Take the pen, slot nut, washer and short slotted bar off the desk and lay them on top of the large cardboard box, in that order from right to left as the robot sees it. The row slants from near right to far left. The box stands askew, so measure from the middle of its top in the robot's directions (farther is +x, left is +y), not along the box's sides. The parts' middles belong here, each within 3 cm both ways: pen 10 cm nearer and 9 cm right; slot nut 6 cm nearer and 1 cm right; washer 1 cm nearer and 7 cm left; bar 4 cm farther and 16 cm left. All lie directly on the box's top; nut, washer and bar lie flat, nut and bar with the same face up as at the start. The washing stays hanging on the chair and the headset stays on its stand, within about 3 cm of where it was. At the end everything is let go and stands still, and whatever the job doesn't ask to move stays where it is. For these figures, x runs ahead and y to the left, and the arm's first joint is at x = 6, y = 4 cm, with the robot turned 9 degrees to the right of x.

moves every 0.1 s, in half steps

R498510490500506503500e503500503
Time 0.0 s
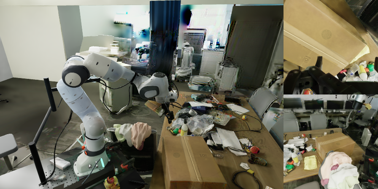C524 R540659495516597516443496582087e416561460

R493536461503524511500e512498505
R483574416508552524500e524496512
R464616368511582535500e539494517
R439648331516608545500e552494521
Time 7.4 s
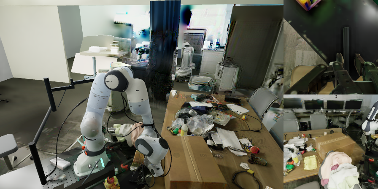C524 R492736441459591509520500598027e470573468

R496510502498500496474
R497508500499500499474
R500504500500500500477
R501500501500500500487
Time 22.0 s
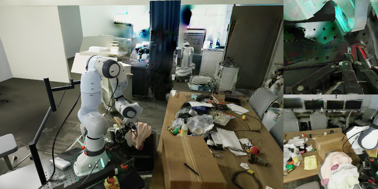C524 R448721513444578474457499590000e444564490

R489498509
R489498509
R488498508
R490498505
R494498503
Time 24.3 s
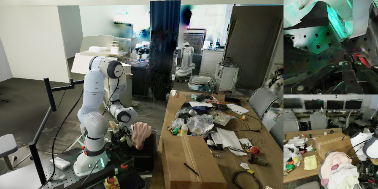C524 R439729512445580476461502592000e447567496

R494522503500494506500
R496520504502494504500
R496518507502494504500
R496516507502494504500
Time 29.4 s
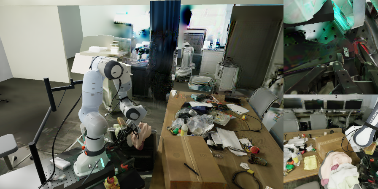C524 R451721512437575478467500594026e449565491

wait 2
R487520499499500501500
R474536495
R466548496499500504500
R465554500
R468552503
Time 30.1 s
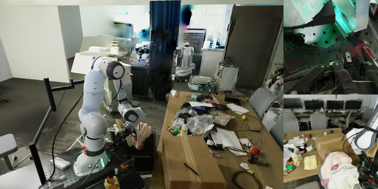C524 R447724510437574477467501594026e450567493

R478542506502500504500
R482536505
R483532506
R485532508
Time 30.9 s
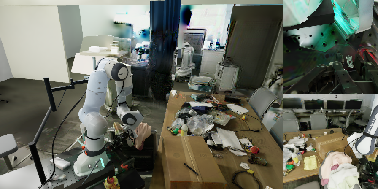C524 R443731509436573477467501594026e456570498

R490522505
R493518507
R496516507
R496516507
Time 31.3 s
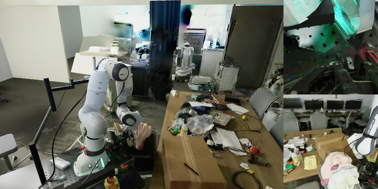C524 R442731509436573477467501594026e456571499

R496516507
R495514506
R496510504
R499506504
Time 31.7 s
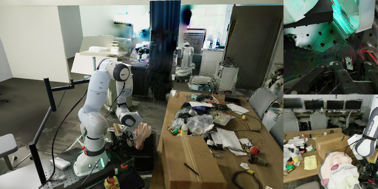C524 R441733510436573477467500594026e457572500

R503502503
R503500503
R504500504
R503500503
R503500503
R503500503
R503500503
R503500503
R503500503
R503500503499502501474
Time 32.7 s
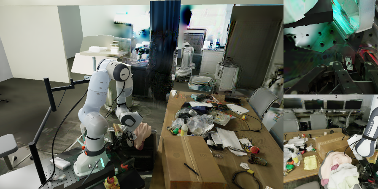C524 R441733510436573477467500594025e457572500

R503500503500502500474
R504500501499500501477
R503500497499500501487
R501500496499500501491
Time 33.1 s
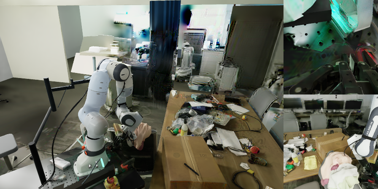C524 R442733510436573478467500594009e457572500

R501500496499500501491
R515476492499500501491
R526452489
R553416478
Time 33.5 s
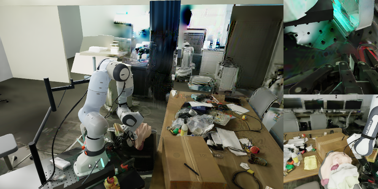C524 R444732509435572478467500595009e457571498

R575384469
R590364456
R596356444
R565390454
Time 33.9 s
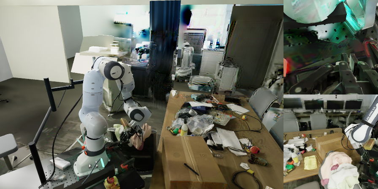C524 R457717505434572478467499594009e450565489

R533426468
R505458480
R492478485
R490484485
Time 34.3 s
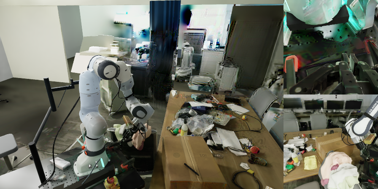C524 R461712503435573479468498595009e445563484

R490484485
R491486486
R494488492
R497490494
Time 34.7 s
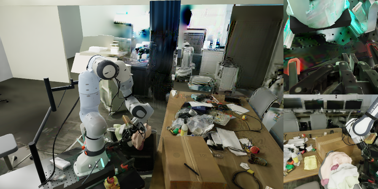C524 R460710502435572477467499594009e444563483

R500494497
hold
hold
hold
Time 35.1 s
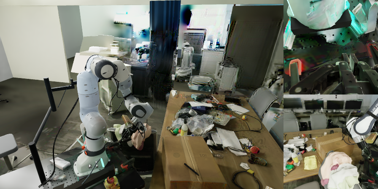C524 R460710501435573478467500594009e442562482

hold
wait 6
R530506498500488500491
R561510494500478500491
R586512493500468500491
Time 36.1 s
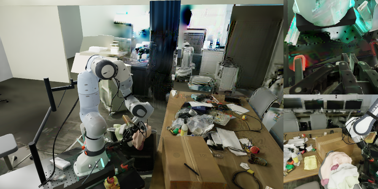C524 R464710500438574473462501592009e444563483

R600514495502464504491
R604514493500462506491
R606516492502462507491
R607516491502462507491
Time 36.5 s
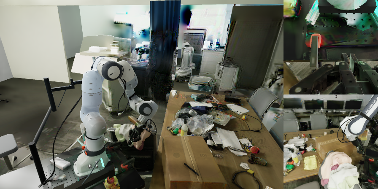C524 R476711499444574463447502585009e450565486

R606516489502462507491
R606516489502462507491
R606516489500462508491
R607514491499462507491
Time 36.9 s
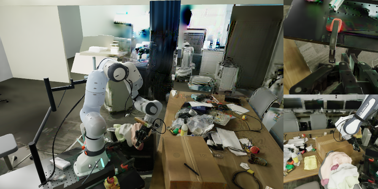C524 R493713497453574452430502572009e458569491

R607514491499462507491
R607516491500460506491
R607516491500460506491
R606516489500460506491
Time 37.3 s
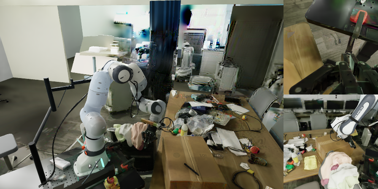C524 R506714495462574444419502559009e463572494

R607516491500462506491
R609516489500462506491
R609518492500462506491
R610520493503460506491
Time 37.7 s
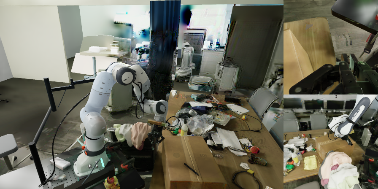C524 R522715493473572436409502541009e468576496

R612522495503460506491
R612524495504460504491
R612524495503460503491
R613526496503458503491
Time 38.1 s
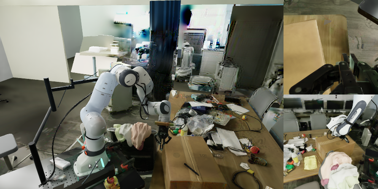C524 R537716491485572432403502523009e472580498

R613526496503458503491
R613526496504458504491
R613524496504458504491
R613524496503460503491
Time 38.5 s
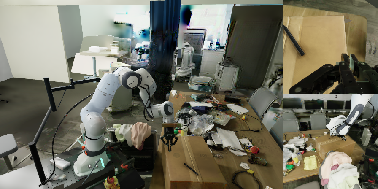C524 R552718489498572431400501504009e476583498

R612524497503460503491
R612526497502460504491
R612530497502458504491
R585526500502468504491
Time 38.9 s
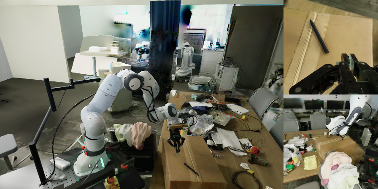C524 R565719487509572431401501488009e480587498

R577544503503476503491
R574560503503482503491
R581574504503484503491
R570566505503486503491
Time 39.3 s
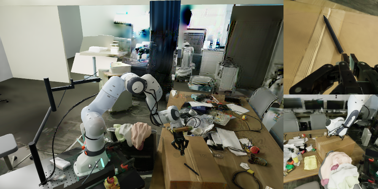C524 R574726486514572433402501480009e485593499

R551562507501490501491
R536558509501492501491
R526548510501492501491
R522542512501492501491
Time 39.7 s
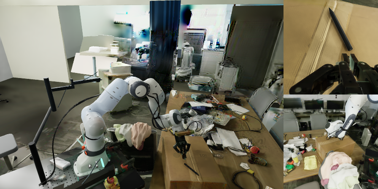C524 R577733486514572432402500479009e489599500

R520532511503492500491
R519526509503494500491
R519520509503494500491
R517516508501494499491
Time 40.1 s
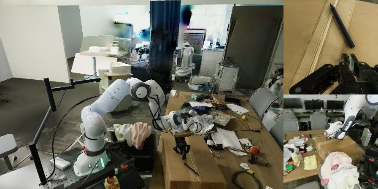C524 R578736486515572432402499478009e490601501

R516514509501494499491
R516512509503494500491
R516510509503494500491
R514510508503494500491
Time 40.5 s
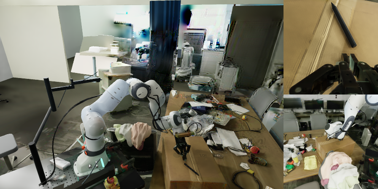C524 R578736486515573433403500477009e491602501

R513508507501496499515
R507506504500496500515
R504502504500496500515
R502500504499498501506
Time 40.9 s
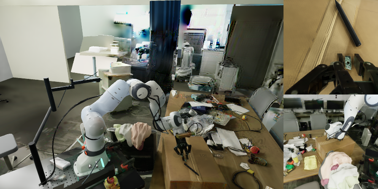C524 R580737487517573434403500476024e491603501

R497476509
R495452512
R488420533
R476394552
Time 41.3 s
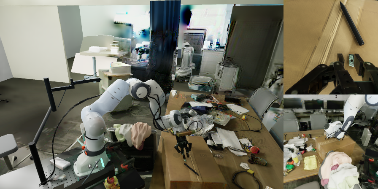C524 R581735489518573434404501474024e490602502

R466374566
R455368575
R452400551502506504500
R457438523500506506500
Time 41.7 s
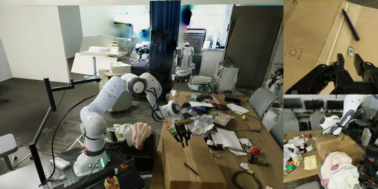C524 R581719501520572434404502473024e484594503

R460470496500506506500
R463488484499506507500
R464494483500506506500
R467490486500506506500
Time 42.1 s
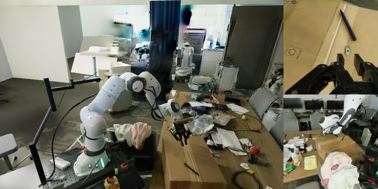C524 R580717501519572434404501473024e483593503

R474488490502506504500
R481486494
R489488498
R494494500
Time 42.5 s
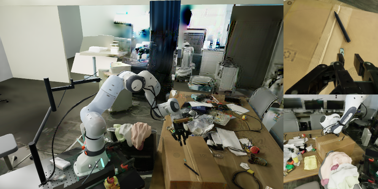C524 R576715500517573434403500476024e481590502

hold
R500504503
R501506501
R504506501
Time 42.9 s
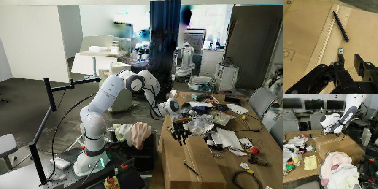C524 R576714500516573434403500476024e481590502

R504504501
R504504501
R504504501
R504504501
R504504501
R503504503e503504503
R495502509502498504500e499500501
R479498519505494510500e493492499
R463492531506492517500e484480496
R444482543509488522500e473468491
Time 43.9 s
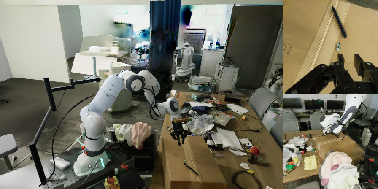C524 R574716502514575435404496474024e481590502

R424470549512484528500e461454486
R404458556517480532500e447440481
R385450559520476538500e435430473
R369444561521470539500e425424469
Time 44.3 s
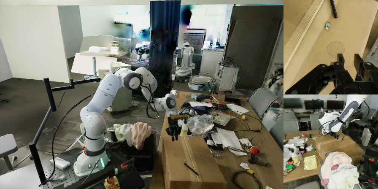C524 R564714512507582442408483465024e477585501

R355440565523466543500e418422465
R344436565526462543500e409420462
R335434562527458544500e402422458
R329434557528454543500e395424454
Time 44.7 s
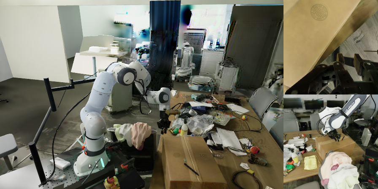C524 R543707525496589454422468446024e468576497

R322434553530452541500e391428450
R318434546531450540500e385432448
R317436538531448537500e381438443
R320438529534446534500e378444441
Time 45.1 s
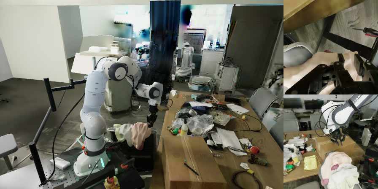C524 R518700536483593467446463424024e455568492

R324444519534446531500e376452439
R328450512534448529500e375458438
R335456504533450526500e377466438
R347462497532452522500e380474438
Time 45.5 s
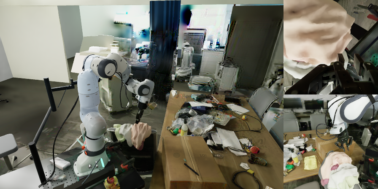C524 R492693543473594478475471408024e440562486

R362468487532454519500e382482439
R378474479530458514500e388488442
R392478476529462513500e392494443
R406484472526466510500e400498446
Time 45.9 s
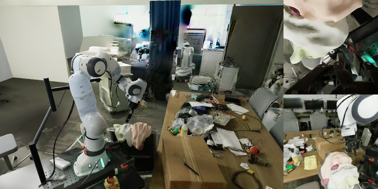C524 R469690544466593486503486401024e426560479

R420488472524470506500e409502451
R434490474521476503500e418504456
R447492475519480504500e428506460
R460494479514484502500e441506467
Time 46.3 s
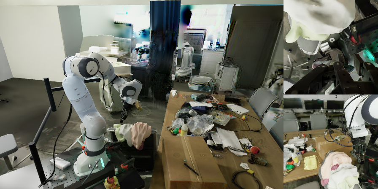C524 R459689542463592491516496401024e417560475

R475494482511490500500e454506473
R487494485507494498500e467504480
R495494487
R498496490
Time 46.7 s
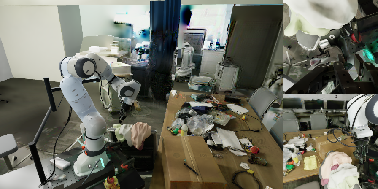C524 R457689541463592492520499402024e414560473

R498496493
R498496493
R498496493
R500496494
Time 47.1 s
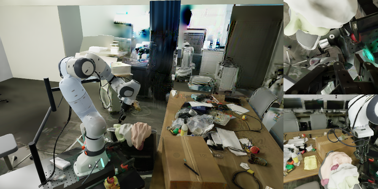C524 R456689540463593492520500402024e413561472

R501498496
hold
hold
hold
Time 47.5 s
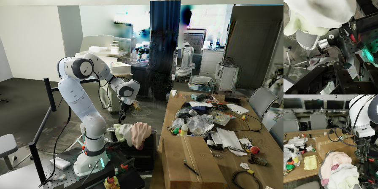C524 R456688540464593493520500402024e411561471

hold
hold
R482522511499496501536
R461542518499490501536
R444562527499484501532
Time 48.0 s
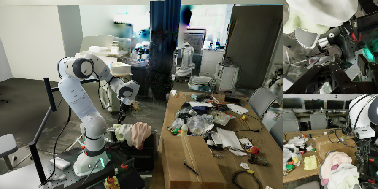C524 R455689540463593492521500402036e411561472

R451560529499484501524
R449566532499482501515
R448570536500482500506
R439578539501480501500
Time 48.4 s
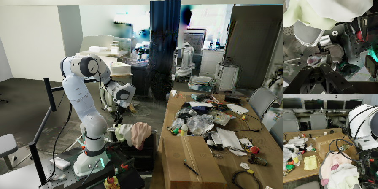C524 R446698543463592488530500405061e417560476

R449566534501484501500e567500549
R446568532500478503500
R446572532500474500500
R444578530500470500500
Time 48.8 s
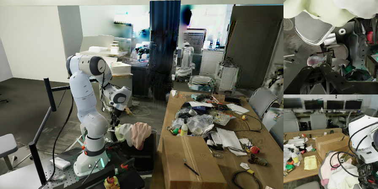C524 R439705546463592485538500407061e423560481

R442586528500460500500
R439590528500452500500
R454572529500462500500
R452574531500464500500
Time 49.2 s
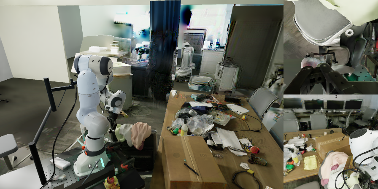C524 R430717546468592477557500418061e432563492

R452576531501464501500
R447580530501464501500
R453564527501474501500
R460562520500486500500
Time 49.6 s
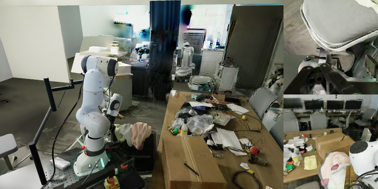C524 R425725547471592473569500427061e439566502

R469556515500494500500e554538559
R479548513e550534546
R479544513
R481540515
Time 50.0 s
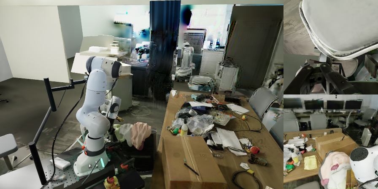C524 R423730546472591471571500429061e443569506

R481536515
R484534515
R485532513e539528528
R486528515e538526524
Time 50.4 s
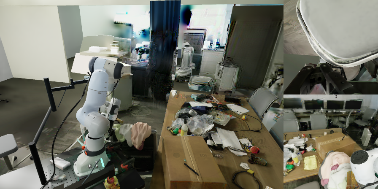C524 R422734546472591471571499429061e446572509

R486526515
R484524515
R482522516
R484520518
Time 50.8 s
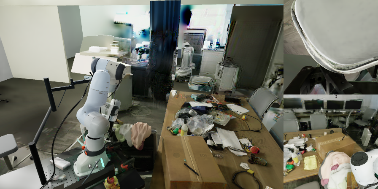C524 R422736545471591471570499429061e449573511

R485518519
R486514517e525518515
R488514519e523516513
R488512519
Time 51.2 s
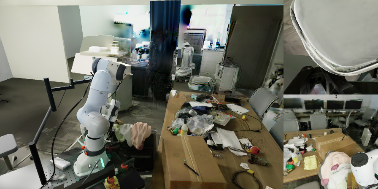C524 R421737545472591471571499429061e450574511

R488512519
R488510516
R490506510
R495504506
